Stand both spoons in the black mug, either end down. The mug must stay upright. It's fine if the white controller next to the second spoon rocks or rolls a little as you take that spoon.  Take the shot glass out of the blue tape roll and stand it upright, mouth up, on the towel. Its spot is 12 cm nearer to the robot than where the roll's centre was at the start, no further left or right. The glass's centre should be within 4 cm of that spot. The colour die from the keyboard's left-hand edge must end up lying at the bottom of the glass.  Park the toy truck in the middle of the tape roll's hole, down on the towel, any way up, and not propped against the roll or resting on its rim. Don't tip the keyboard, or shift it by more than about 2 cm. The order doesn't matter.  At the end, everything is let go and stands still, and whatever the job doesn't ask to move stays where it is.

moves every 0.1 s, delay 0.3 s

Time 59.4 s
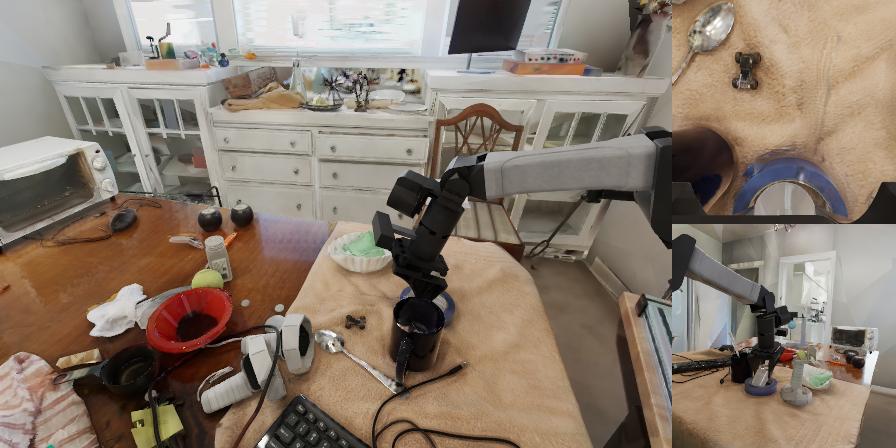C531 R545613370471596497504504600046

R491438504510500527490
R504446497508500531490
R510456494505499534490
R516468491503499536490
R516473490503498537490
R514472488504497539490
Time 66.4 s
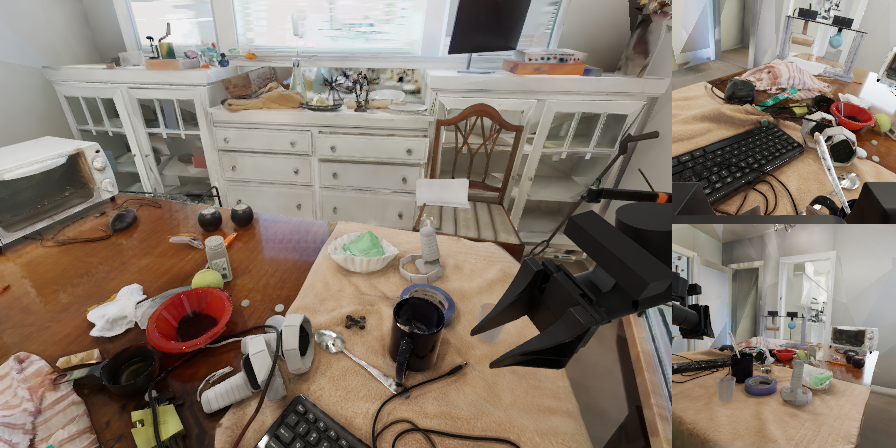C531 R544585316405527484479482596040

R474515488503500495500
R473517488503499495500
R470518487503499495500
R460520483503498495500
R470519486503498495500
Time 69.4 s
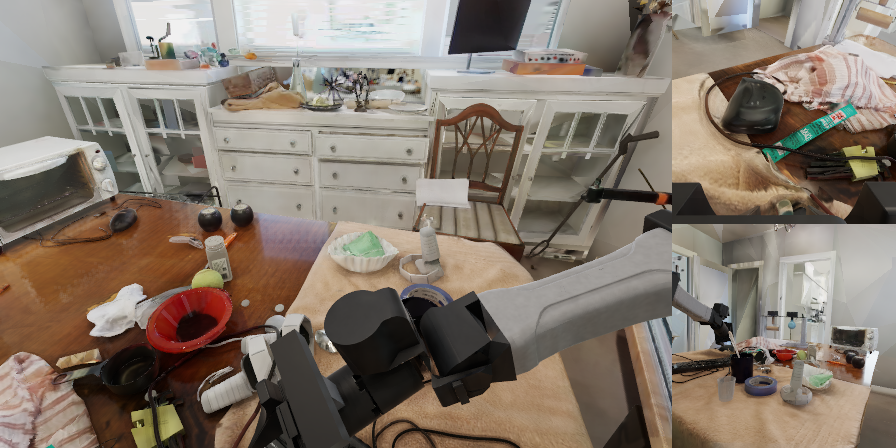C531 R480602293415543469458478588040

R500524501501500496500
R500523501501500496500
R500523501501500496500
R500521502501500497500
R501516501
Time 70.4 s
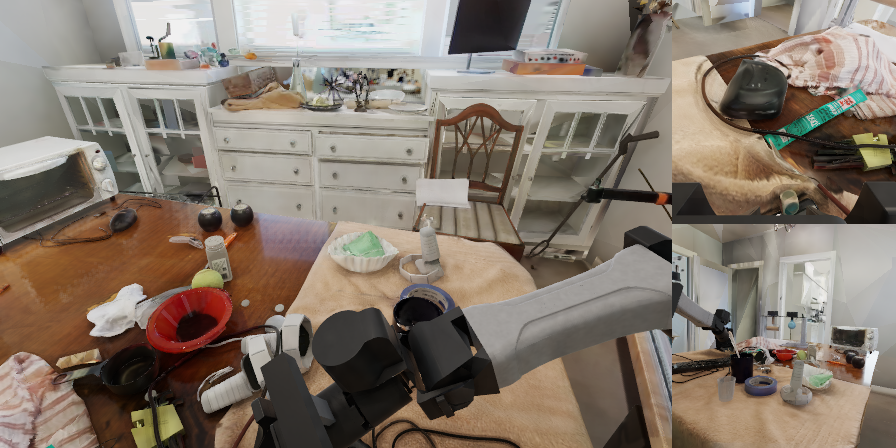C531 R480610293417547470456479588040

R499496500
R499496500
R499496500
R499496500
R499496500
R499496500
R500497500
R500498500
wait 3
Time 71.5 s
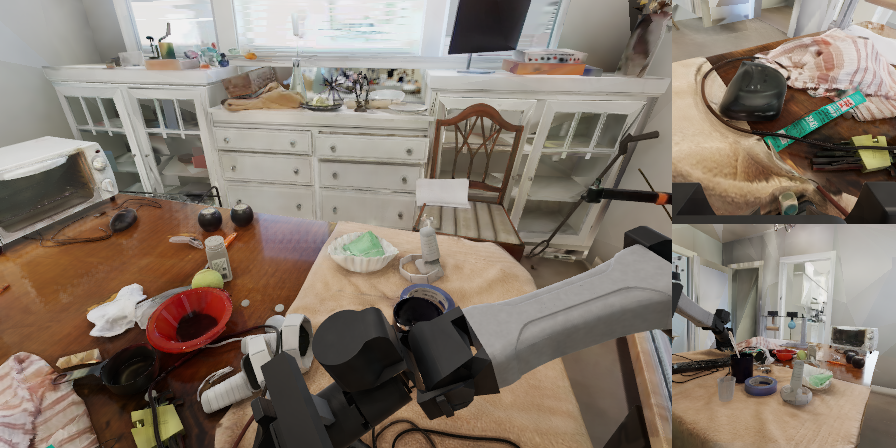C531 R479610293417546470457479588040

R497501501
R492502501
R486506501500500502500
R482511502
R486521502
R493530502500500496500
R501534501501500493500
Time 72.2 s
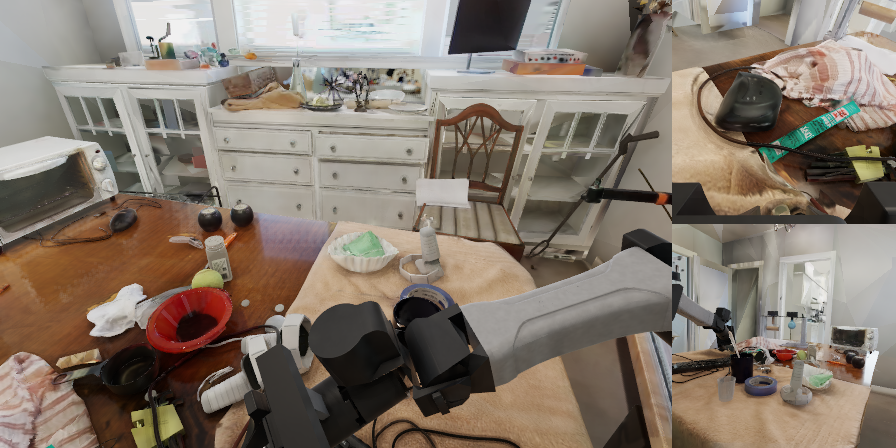C531 R475606293414541470458477588040

R504532500501499493500
R503529500500499494500
R503527500500499494500
R503526499500499494500
R503524499500499495500
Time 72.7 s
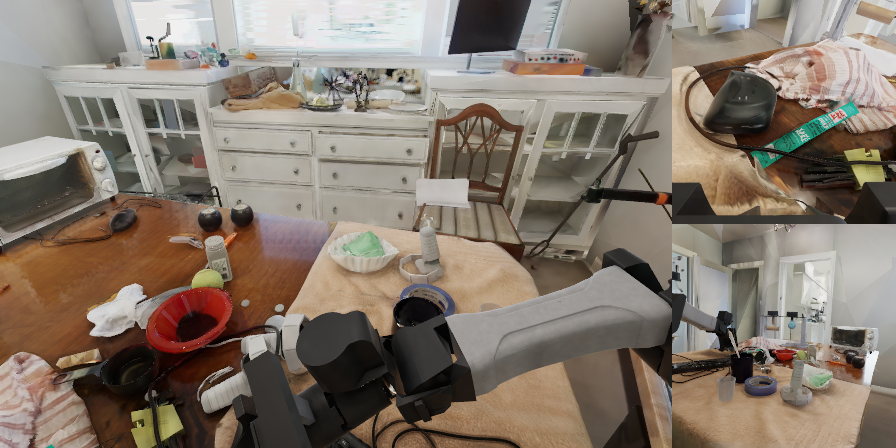C531 R473611294414542470458477588040

R503521499500499495500
R503518499500499496500
R503518499500499496500
R503518499500499496500
R503518499500499496500
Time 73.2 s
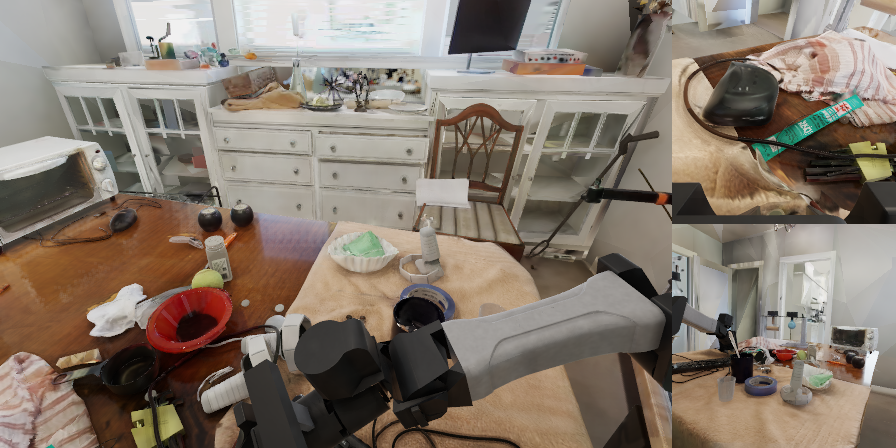C531 R473613294415543470458478588040

R503518499500499496500
R502517499500500496500
R502512500500500497500
R502510499
R503509499
R502509499
R502509499
R502508499
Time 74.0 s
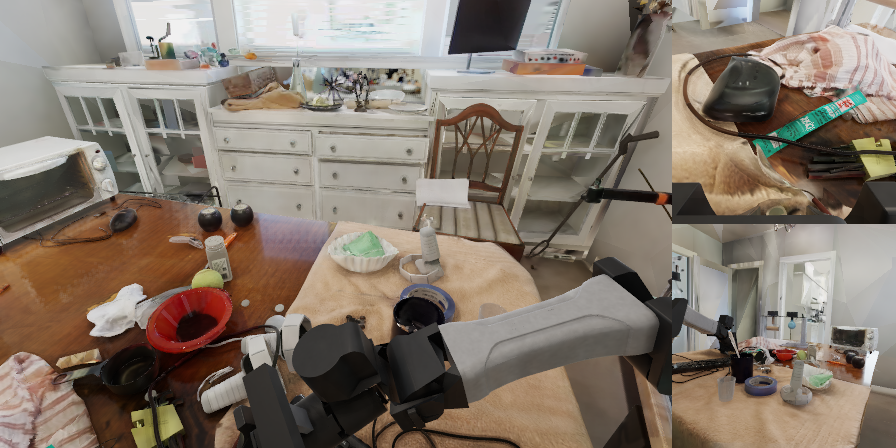C531 R473615294416544470457478588040

R502508500
R502508501
R502508501
R502507500
R502505499
R502504499
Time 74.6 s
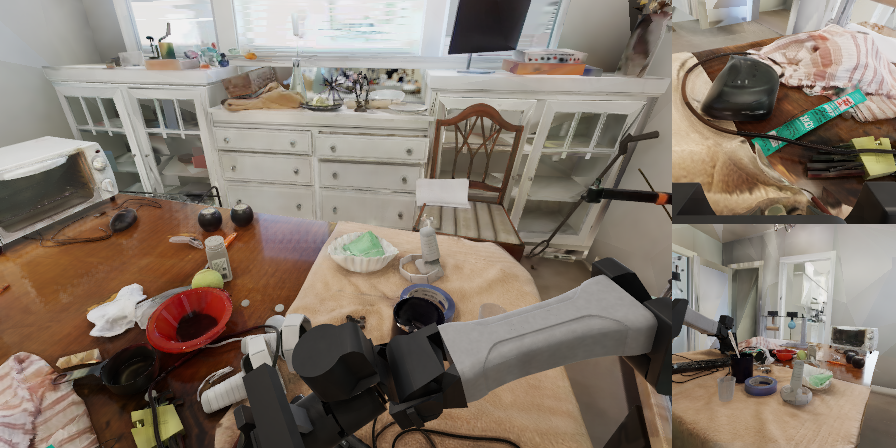C531 R473616295416545470457479588040

R502504499
R502504498
R502504499
R502504499
R502504498
R502503498
R502503498500499499460
R502503498500499499460
R500499499500499500473
R499494500500500501484
R499494500500500501484
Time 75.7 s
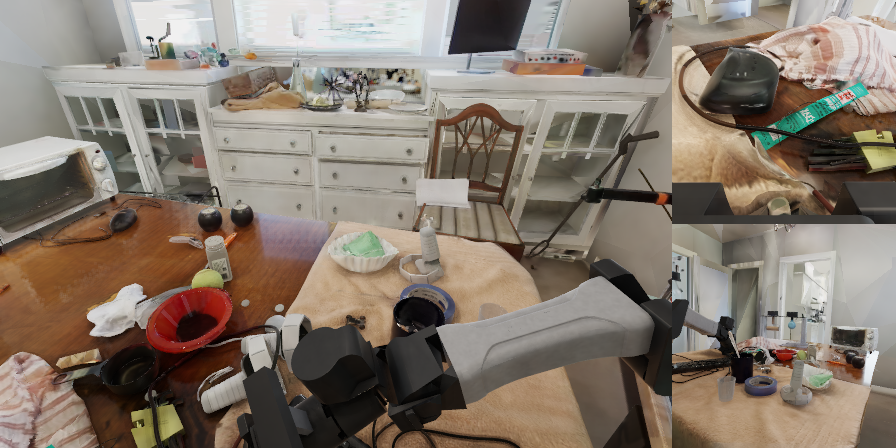C531 R474619295417547470457479588017

R499494500500500501484
R499494500
R499495500
R499494500
R499494500
R499495500
R499495500
R499495500
R499495500
R499495500
R499495500
R499495500
R499495500
R499495500
R499496500
R499496500
R498496500
R499496500
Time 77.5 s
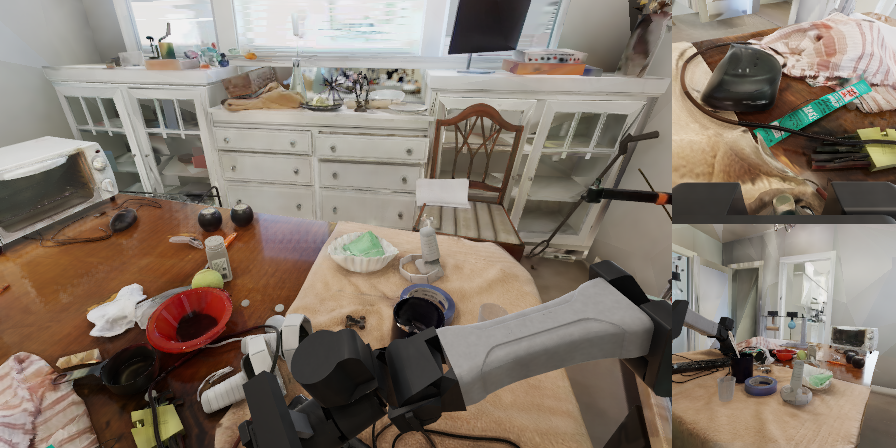C531 R474619295417547470457479588017

R499496500
R498496500
R498496500
R498496500
R498496500
R498496500
R498496500
R498496500
R498487500499500503490
R498478500499500504490
R497457500499500508490
R496435500499500511490
R499417501499500514490
R499424501499501513490
R503423502498501513490
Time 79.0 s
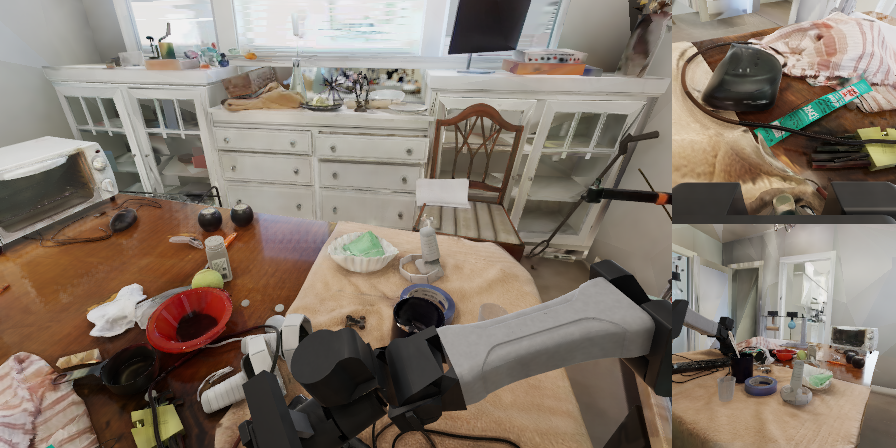C531 R474617295417547470457479588017

R515436505498503509490
R530450507498505503490
R539463510498507499490
R540465510498508499490
R540469511497509499490
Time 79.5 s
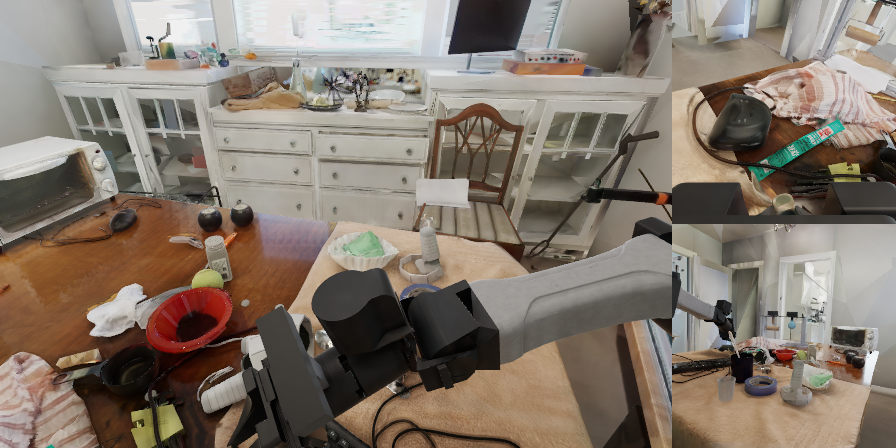C531 R479595295413540470459477588017

R541473511497509498490
R542476512497509497490
R542478512498509496490
R530483510498507497490
R533486509498507496490
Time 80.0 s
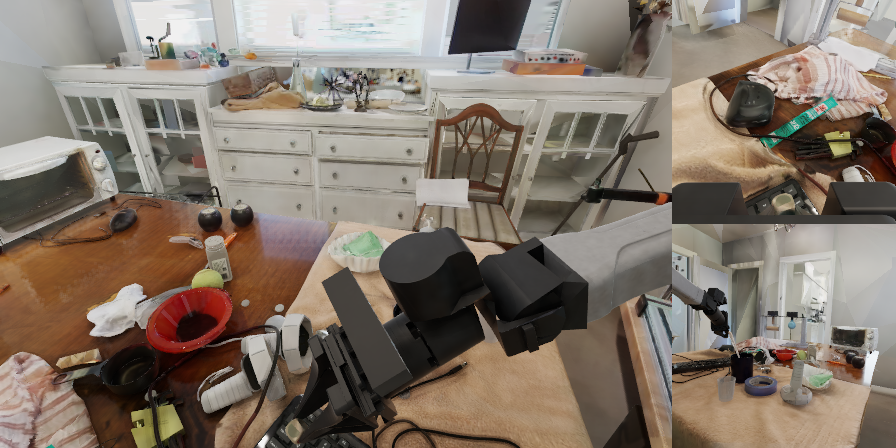C531 R496588298415547477465481592016

R538491510498508494490
R548495512498509491490
R537494509498507493490
R536491509498507494490
R540492510498507494490
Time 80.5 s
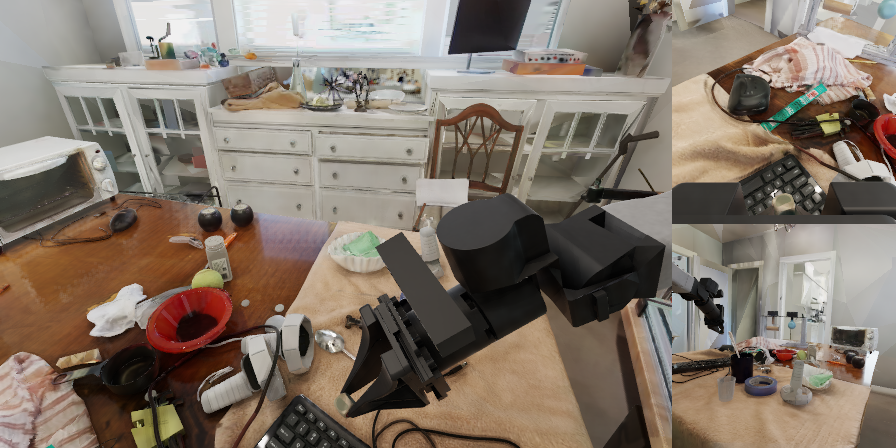C531 R509583301416552483471484594016

R549496512498508491490
R539497510499507493490
R537496512499507493490
R540499515499508492490
R546503518498509490490
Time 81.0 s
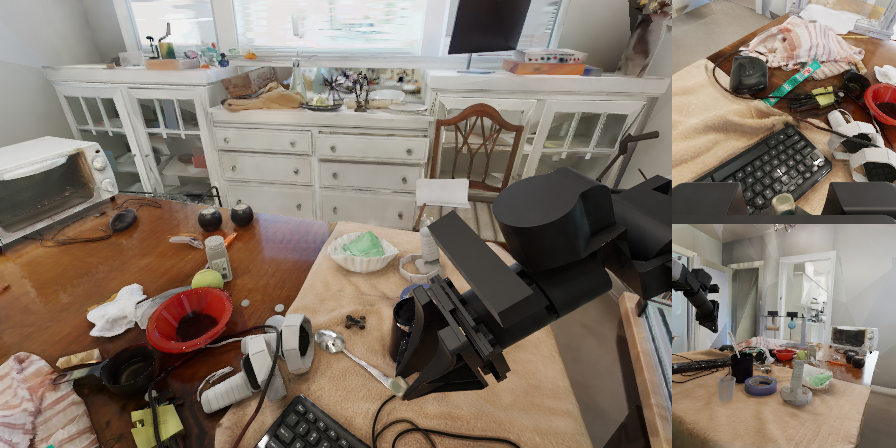C531 R523579304419558488477488596016

R548504524498510489490
R547505528498510489490
R543507531498510489490
R541512535498511488490
R539516536498510488490
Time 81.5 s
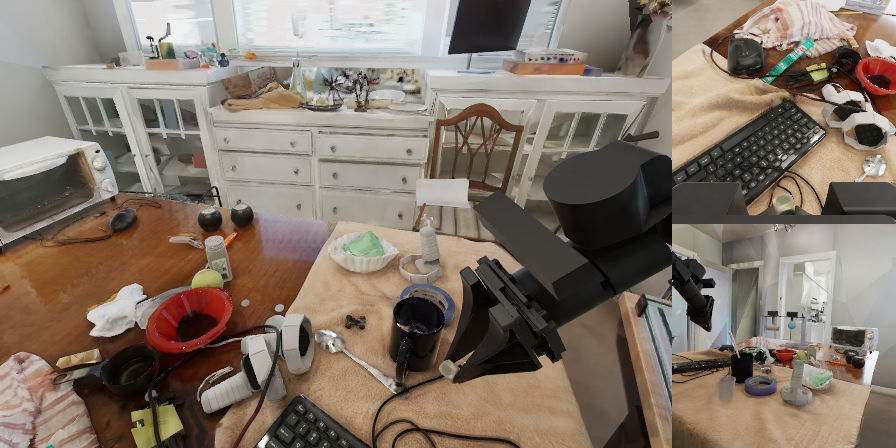C531 R537577308424564492482491598016

R539518536498509488490
R538518537498509488490
R536517536498508488490
R535517535497507489490
R527513523498504492490
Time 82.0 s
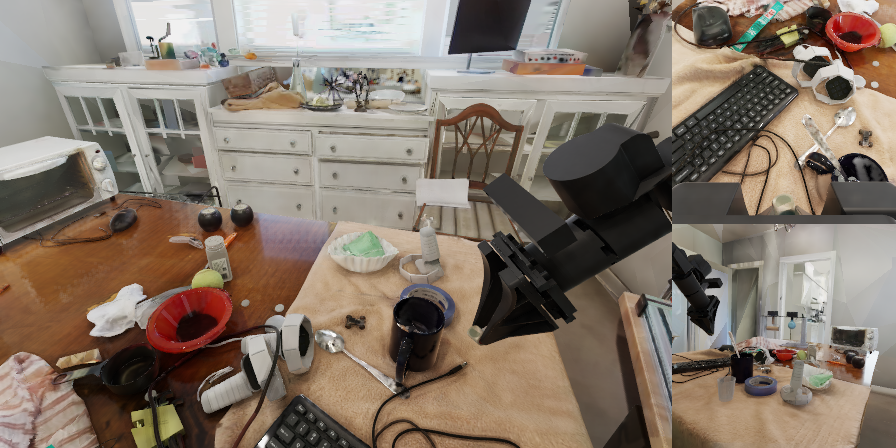C531 R550580322432574501495493600016

R528514523498504492490
R528513524498503491490
R532514530497504491490
R526512525498504493490
R527513524498504492490
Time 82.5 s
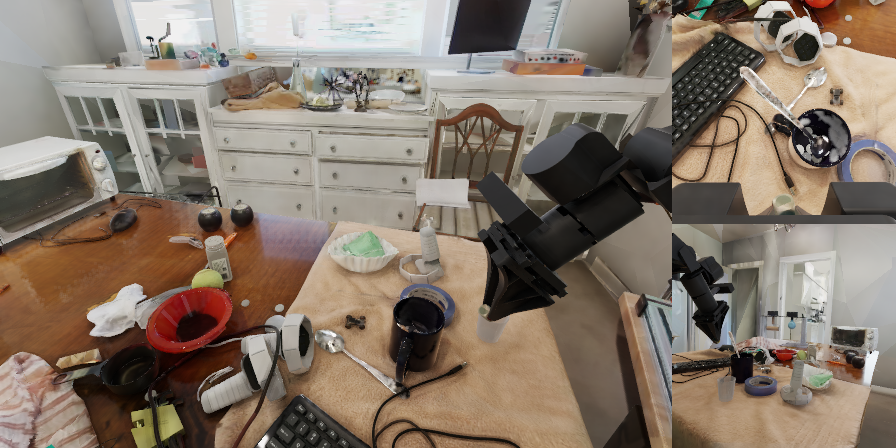C531 R558584333441581505504496600016

R527514524498503492490
R528515526498503491490
R525514524498504492490
R520518518498503492490
R515521512498501493490
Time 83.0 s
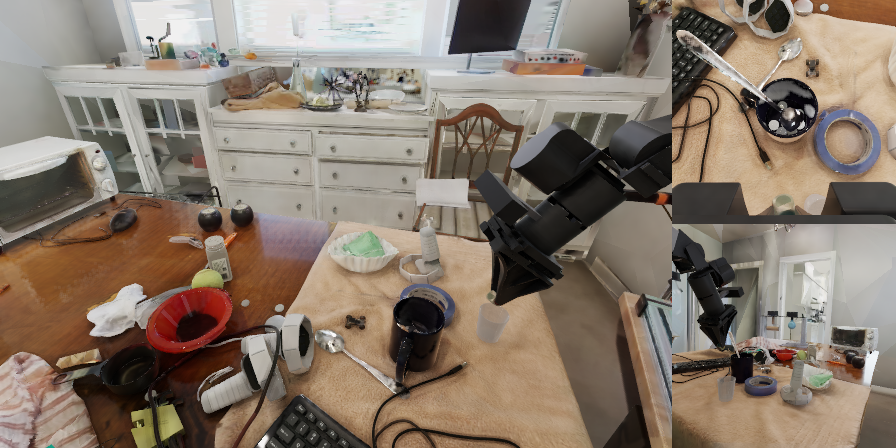C531 R567587346449585509512497599016

R512523510498501493490
R512523510498501494490
R512522509498502494490
R511520507498501495490
R509518506498501495490
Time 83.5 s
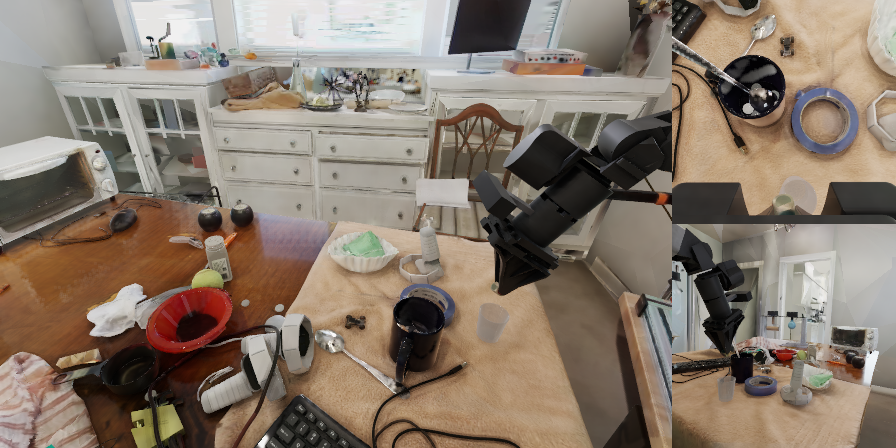C531 R571590352455588510516497599016

R509518506498501496490
R509518506498501496490
R509517506498501496490
R507515504498501497490
R505513502499500497490
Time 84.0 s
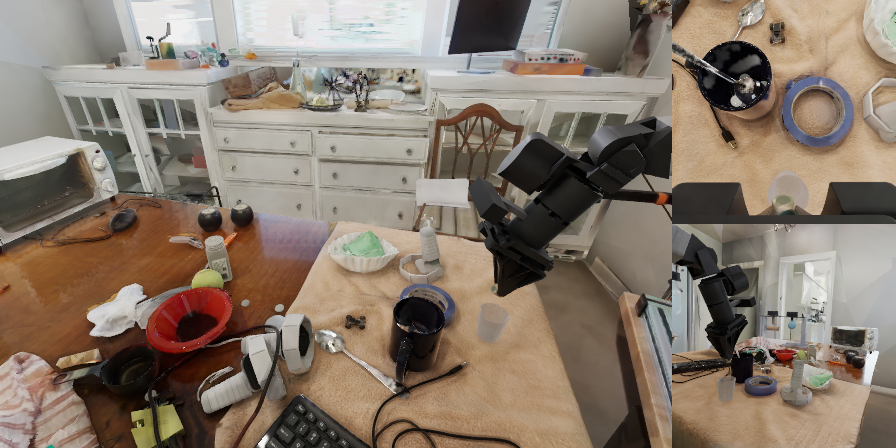C531 R573593354458590510518497598016

R505511501
R505511500
R505511500
R505511500
R503509501
R501505502
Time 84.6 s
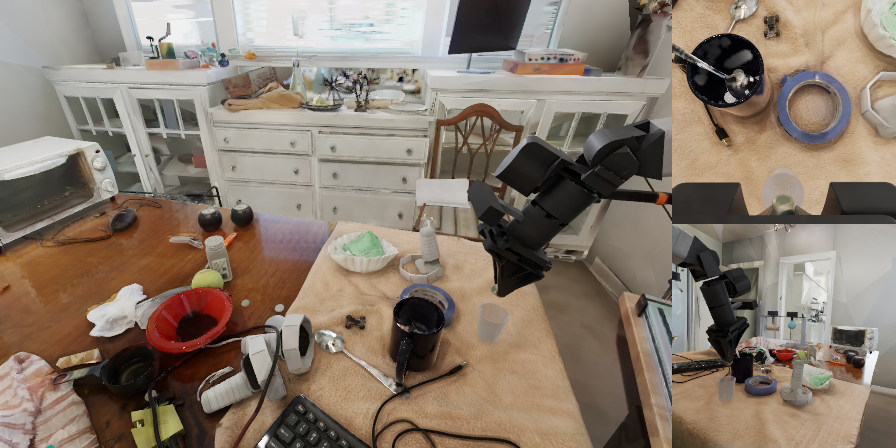C531 R574595355459591510519497598016

R499502502
R499499502
R498499501
R498498501
hold
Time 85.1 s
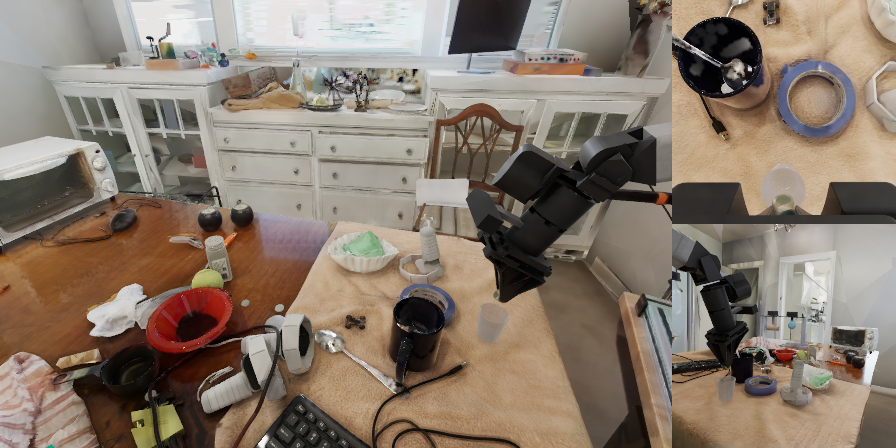C531 R575597355462592509518498598016

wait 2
R497505500
R494510500502500501490
R494518500
R495524499501500498490
R496520499
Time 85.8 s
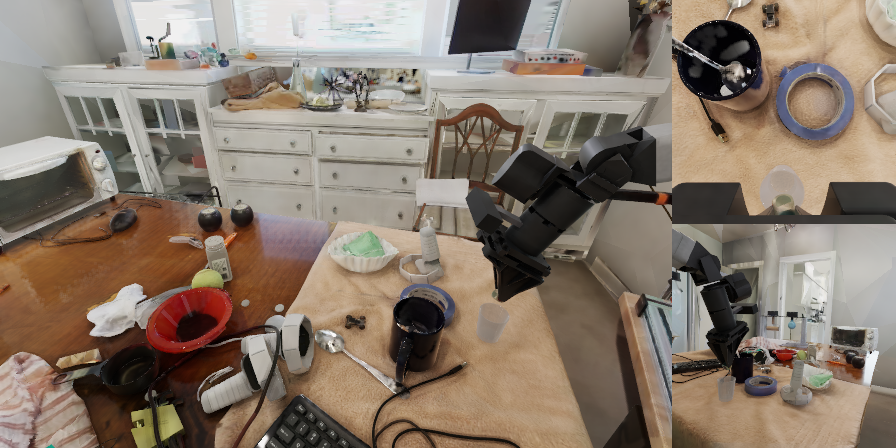C531 R574598356460591510518497598016

R496517499500501497490
R498513499500501497490
R500513499500501496490
R501511498500501496490
R501510498500501496490
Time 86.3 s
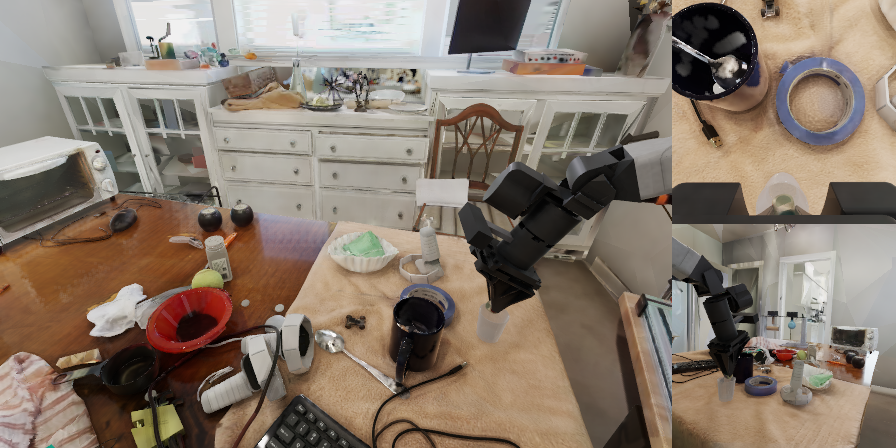C531 R573605356462592509518498598016

R501510497499501497490
R501511497499501496490
R502512497499501496490
R502511497499501496490
R501507498
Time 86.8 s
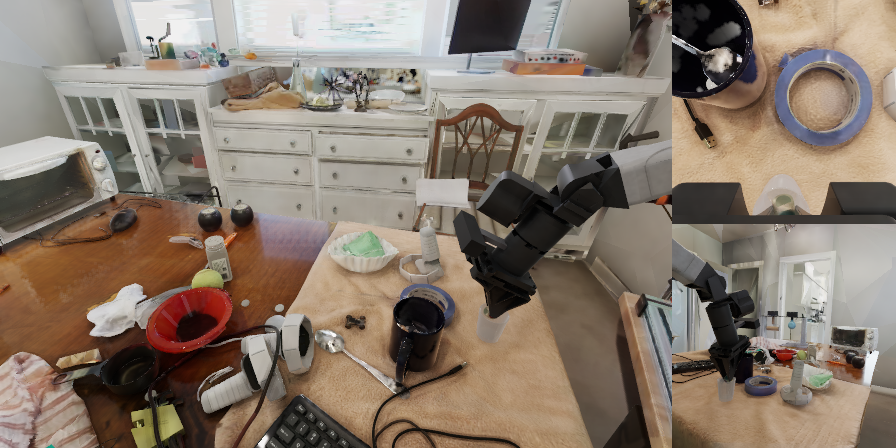C531 R574608356465593508518498598016

R501505498
R500503498
R500502498
R500502498
R500502498
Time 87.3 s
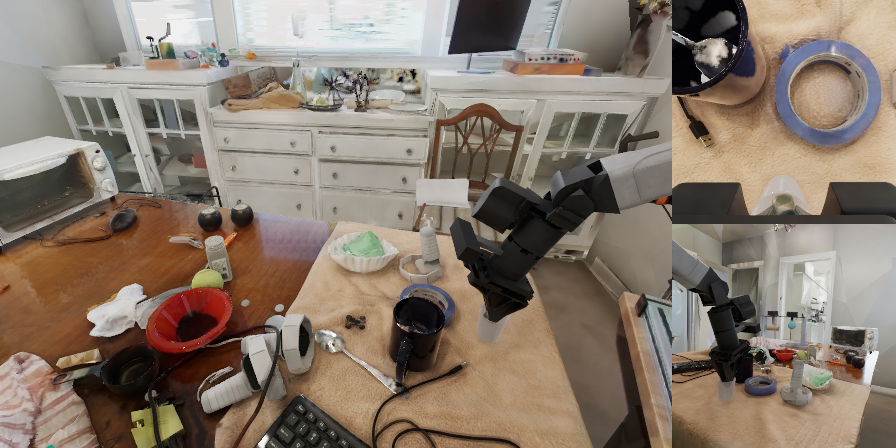C531 R574610355467594507518499598016

R500502498
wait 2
R501500500500500500514
R501500500500500500508
R500500500500500500508
R500500500500500500495
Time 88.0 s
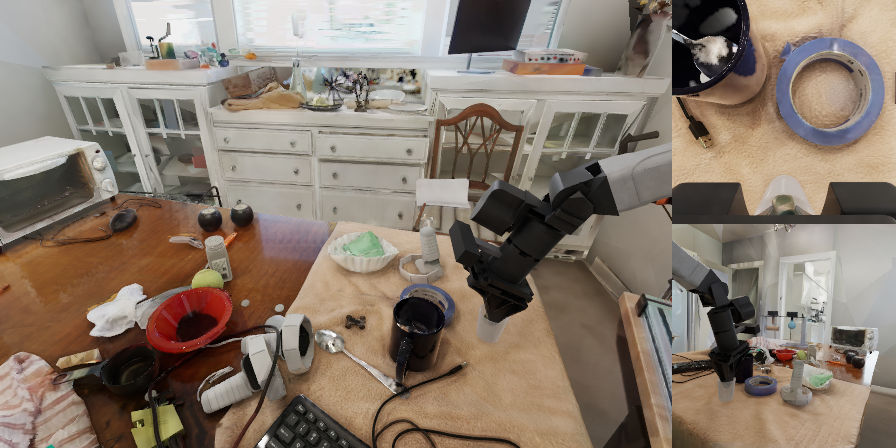C531 R574611355468595508518498598016

hold
hold
hold
hold
R500493500501500502500
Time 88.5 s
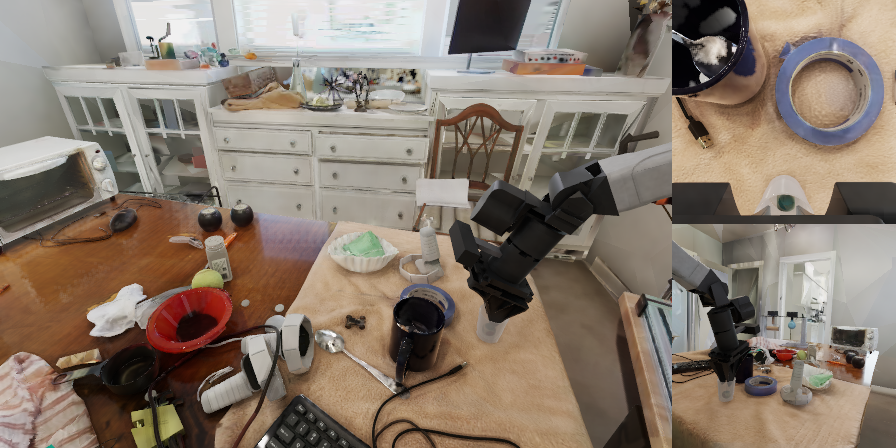C531 R574611355468595508519498598023

R499486501502500504500
R497469501504500509500
R496452502507500514500
R487442504507499517500
R478443506507499516500
R467459507504498511500
R459470508502498507500
R459481507500498503500
R461490506498498500500
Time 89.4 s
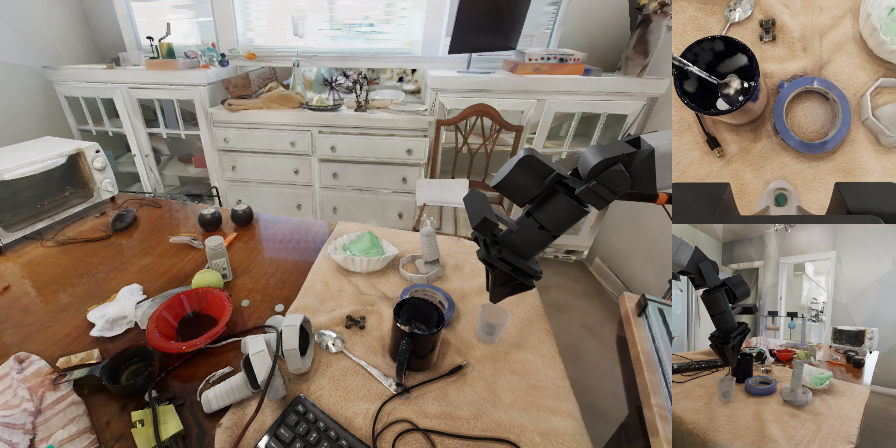C531 R568595357453587515519493598023

R463493505497498499500
R463490505497498499500
R461489504498498500500
R461490502497497500500
R464493501497497500500
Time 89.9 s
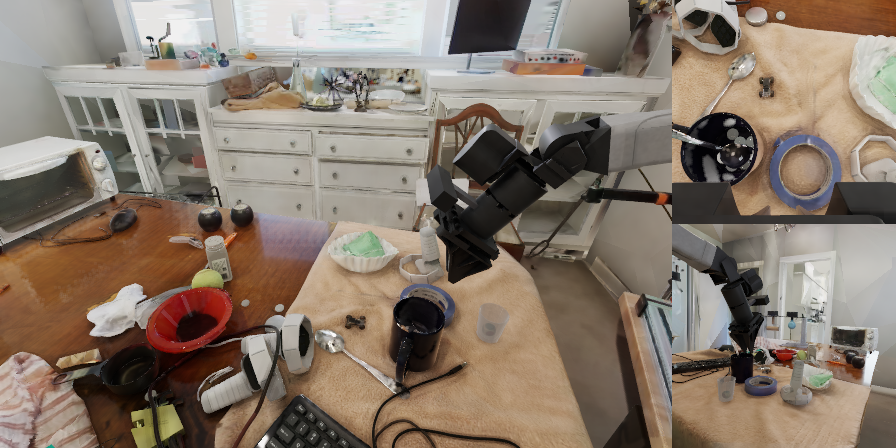C531 R550591362450585515517493598023

R465501499496497499500
R466509497496497498500
R472511495496497498500
R475519492496497498521
R478524490496498498521
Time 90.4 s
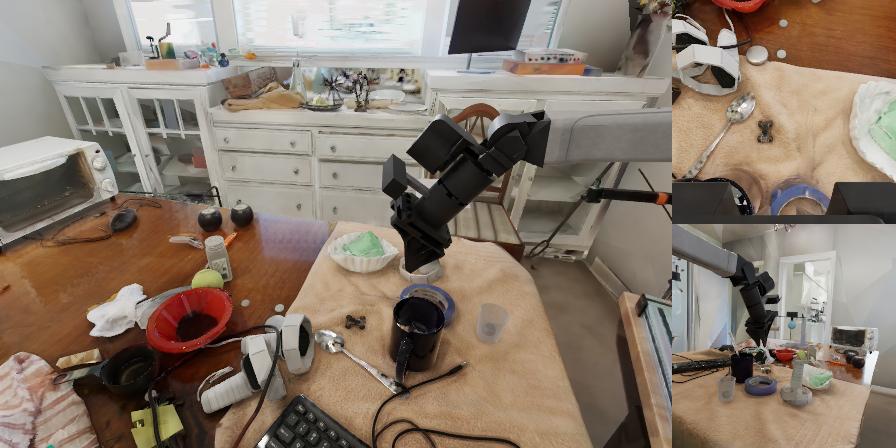C531 R532589365448584513515494599023

R477524491497498499511
R483517493497498500500
R485513494
R486508496498499502500
R483506497499499504500
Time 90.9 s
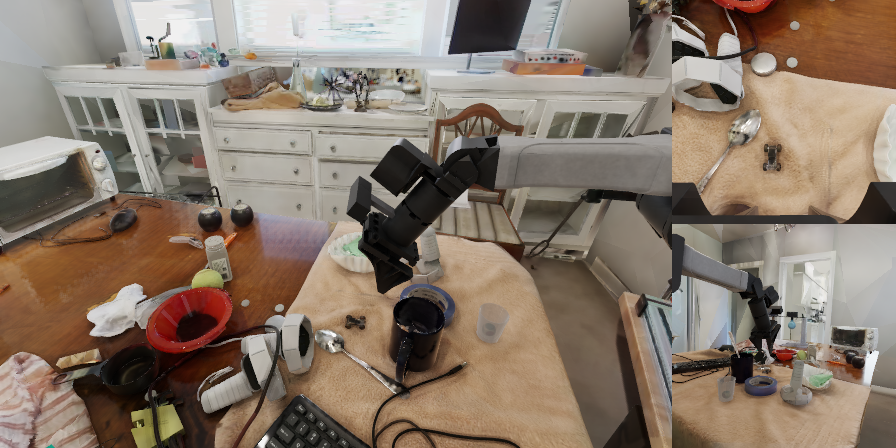C531 R523600363450586510512496599043

R484507496499499503500
R485507495499499503500
R485505496499499503500
R487503497499499503500
R486502499500499504500
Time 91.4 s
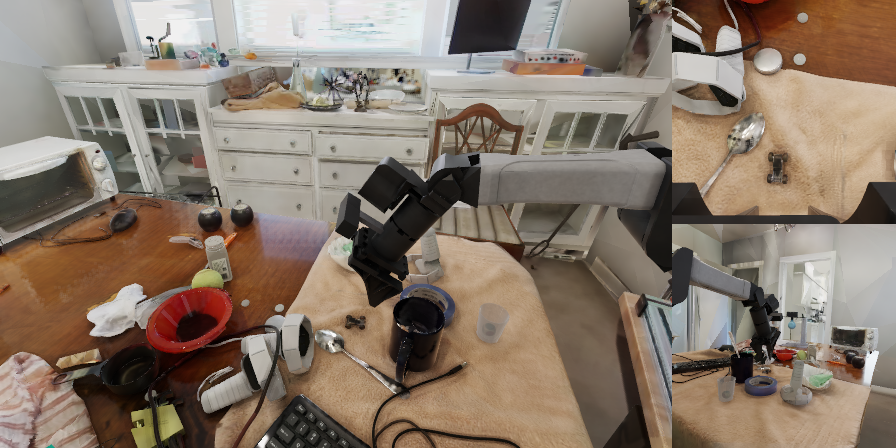C531 R520605362451587508512497599043

R487502499500499504500
R487502498500499503500
R489501498499499503500
R491499498499499503500
R495497499
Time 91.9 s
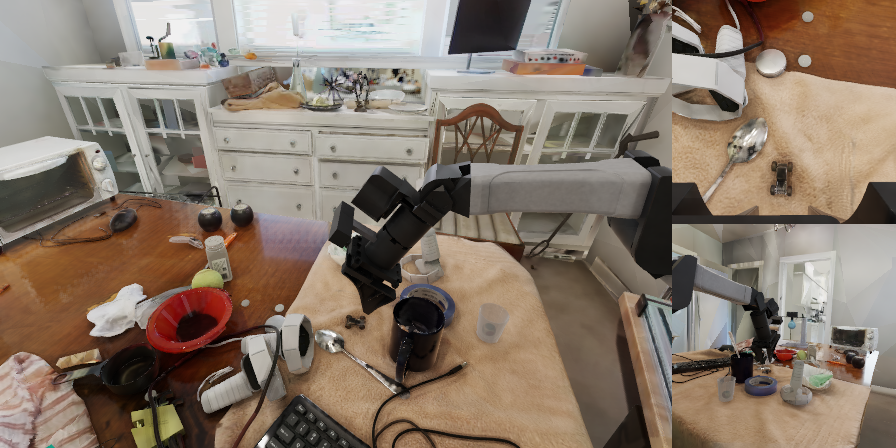C531 R518608361450586508512497599043

R495496499
R495496499
R495497499
R496497499
R496497500
R497498500
R498498501
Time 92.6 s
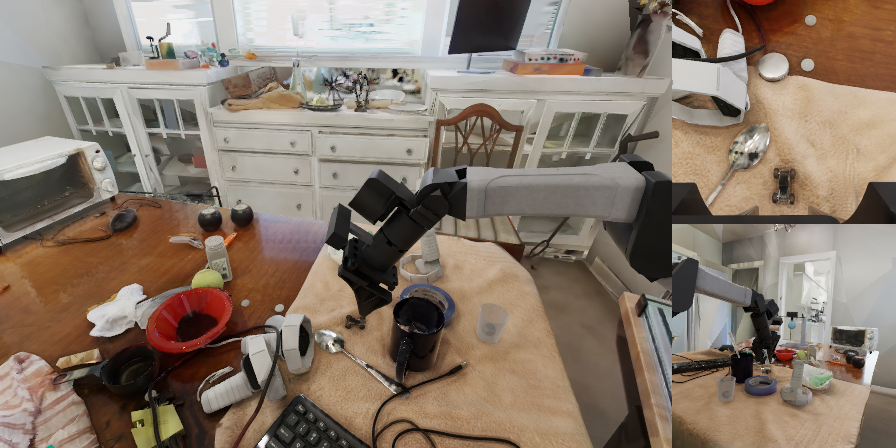C531 R516608361449586507511498599043

hold
hold
R501502501
R501503500
R501503500
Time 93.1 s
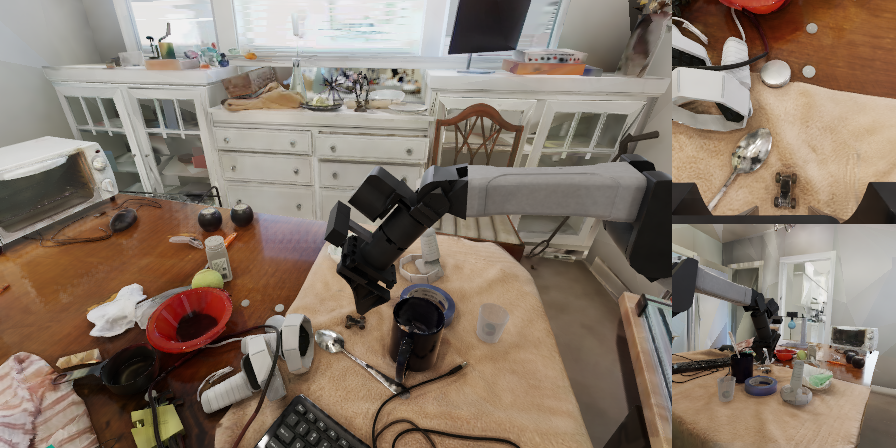C531 R515607361447585507511498599043

R501502500
hold
hold
hold
hold
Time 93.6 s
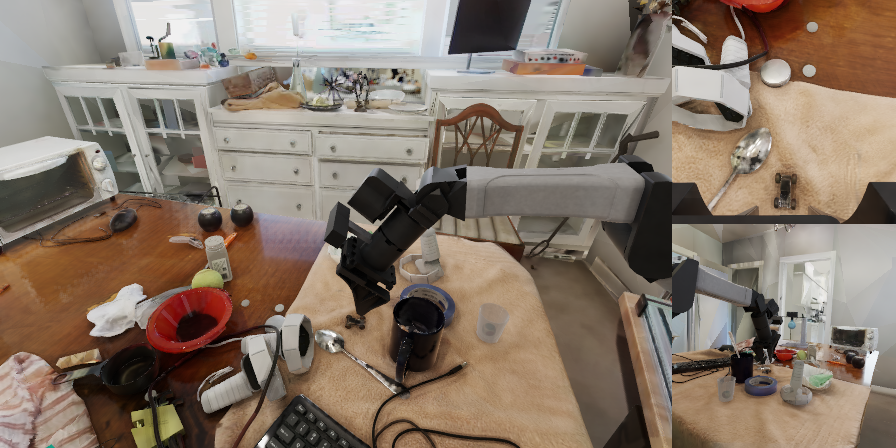C531 R515608361448585507511499599043

R498502501
R495505502501500501500
R490513503
R488518504501500501500
R486518504
R492517502
R494512502
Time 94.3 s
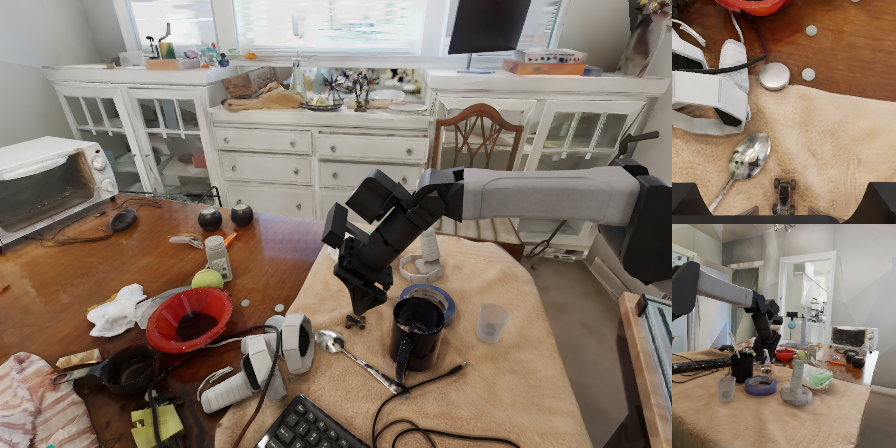C531 R512610362446584507511498599043

R496509501
R496507501
R499511500500500499500
R502516499
R503518498499500496500
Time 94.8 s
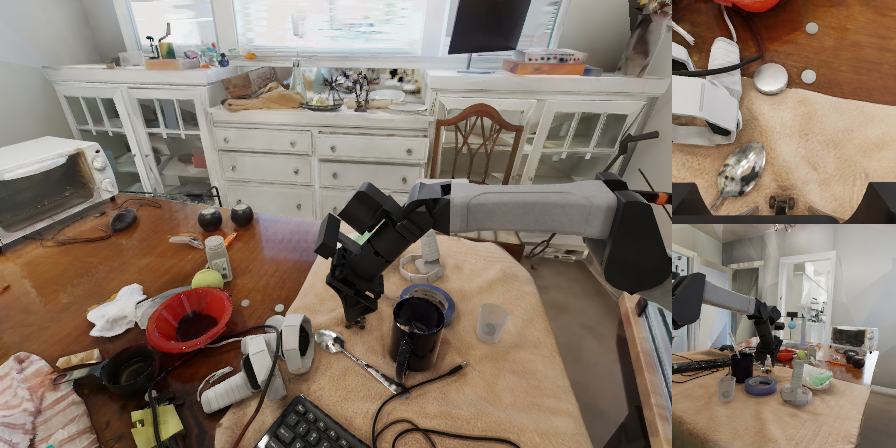C531 R510614362445583508511498599043

R503518499500500497500
R503514499
R503508499
R502506499
R502504499
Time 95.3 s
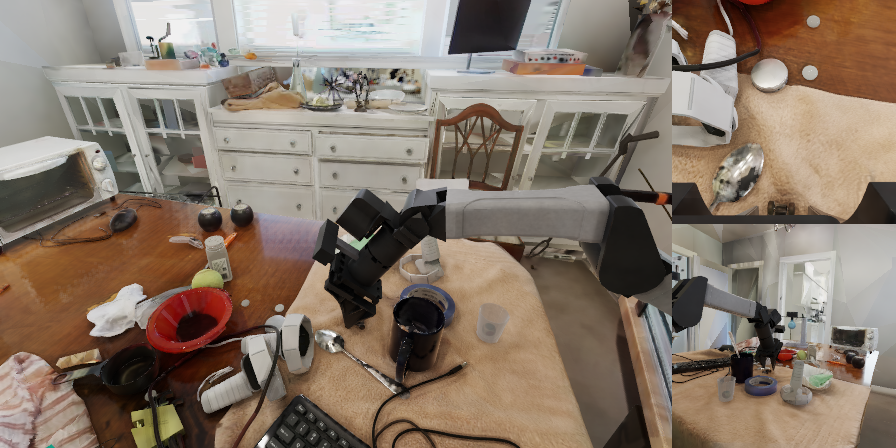C531 R510618362447585507511498599043

R502504499
R502504499
R502502499
hold
hold
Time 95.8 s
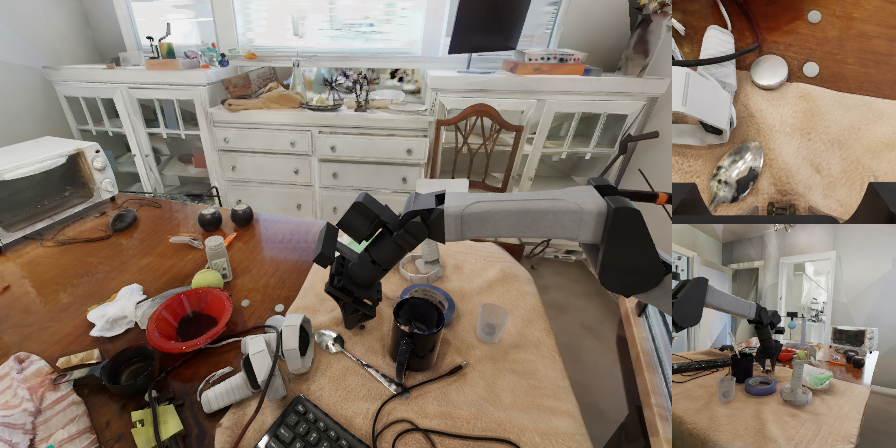C531 R510619362448585507511499599043

hold
hold
hold
hold
hold
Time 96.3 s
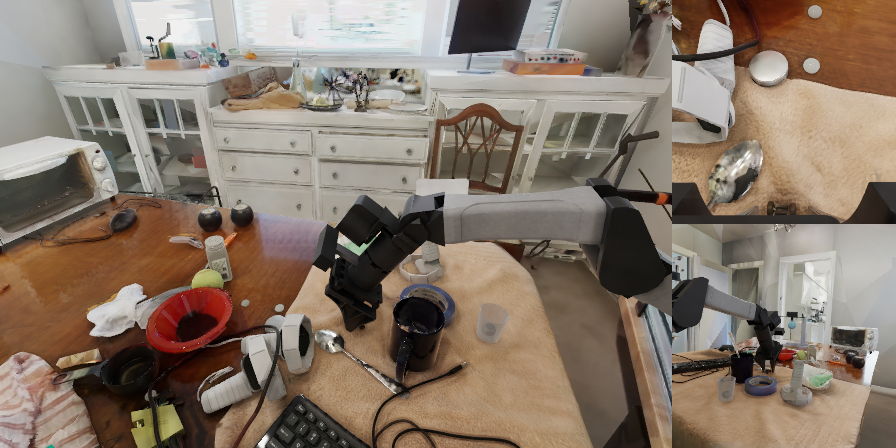C531 R510620362448585508511498599043

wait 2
R501499500499500500460
R501499500499500500460
R501499499499500500471
R500498500499500500479
R500498500499500500479
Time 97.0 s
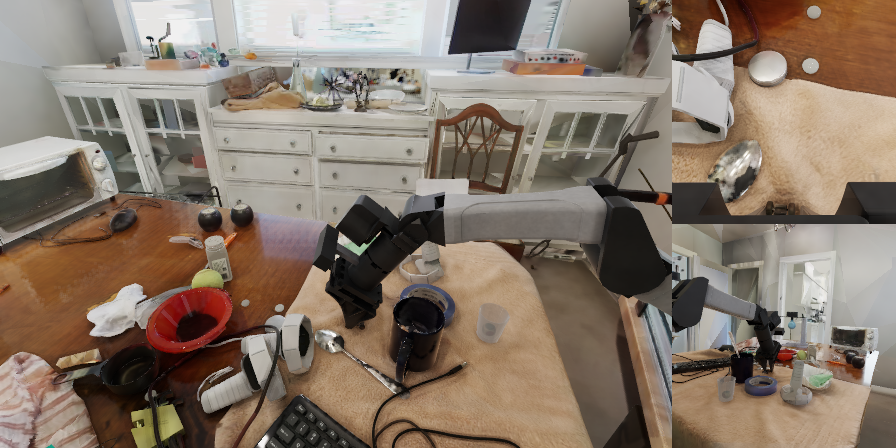C531 R511620362448585508511498599022

R500498499499500500479
R500497500
R500497500
R500497500
R499498501
R498498502
R497499502
